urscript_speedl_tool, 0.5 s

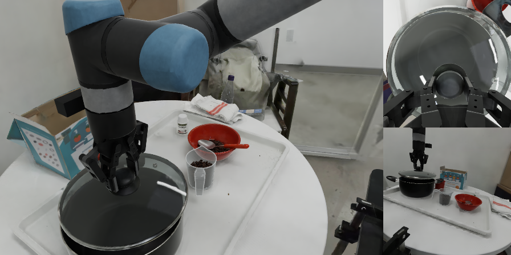R -129 356 380, 0 100 0, 57 0 82, 42. Camera 544, 0 55 84, 100 0 0

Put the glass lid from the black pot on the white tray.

speedl(in_tool([-0.212, 0.207, -0.002, 0.04, 0.17, -0.03]), a=5)
rq_move(250)
